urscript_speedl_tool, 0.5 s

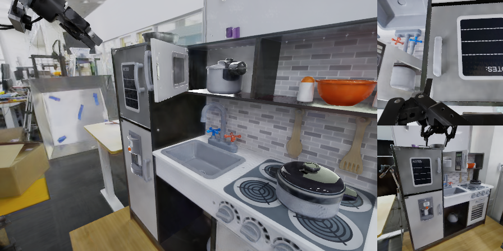R -279 -72 618, 60 67 44, -60 1 80, 90. Camera 283, 0 28 96, 100 0 0

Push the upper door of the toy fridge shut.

speedl(in_tool([-0.001, 0.001, -0.001, 0.00, 0.00, 0.00]), a=5)
rq_move(0)
